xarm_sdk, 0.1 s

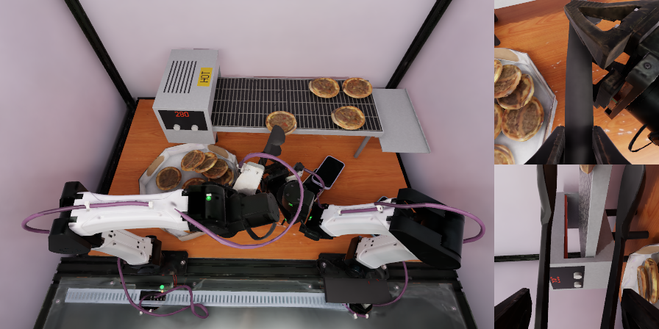R 255 -27 208, 90 44 -5, -6 1 -100, 60. L 147 9 240, 71 -23 -67, -32 -95 -1, 18. Camera -147 1 851, 52 2 -85, 2 -100 -2
right.set_servo_cartesian([254.8, -27.3, 207.8, -92.9, 2.1, -64.2])
right.set_gripper_position(572)
left.set_servo_cartesian([146.6, 9.1, 239.8, -179.0, -48.1, -19.7])
left.set_gripper_position(167)

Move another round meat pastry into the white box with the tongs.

right.set_servo_cartesian([265.0, -32.0, 208.9, -91.8, 2.5, -64.6])
right.set_gripper_position(467)
left.set_servo_cartesian([152.9, -1.4, 229.4, -180.3, -47.4, -19.7])
left.set_gripper_position(112)
